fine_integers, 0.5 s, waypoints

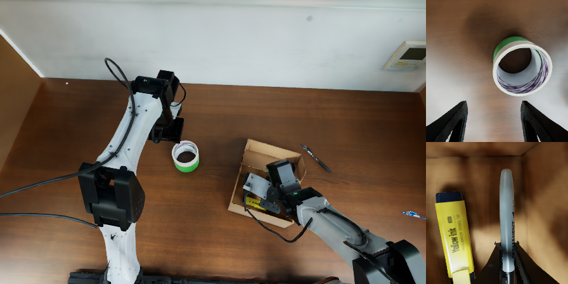R 300 -128 41, 37 16 -91, 89 -34 30, 12. L 417 185 150, -1 0 -100, -8 -100 0, 50. Camera 69 33 848, 45 2 -89, 5 -100 0
29998,-12841,4095,24210,17512,6155,1195,41741,18457,14994,-31346,1290,110,4982

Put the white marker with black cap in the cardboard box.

29581,-13038,2737,24450,17647,5776,794,41814,18445,15048,-31364,1193,154,4972
